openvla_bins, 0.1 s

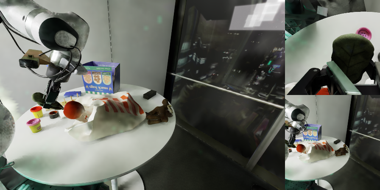R -387 30 483, -50 83 22, -50 -49 71, 51. Camera 426, 4 -90 -43

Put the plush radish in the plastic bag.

128 128 128 128 128 128 30
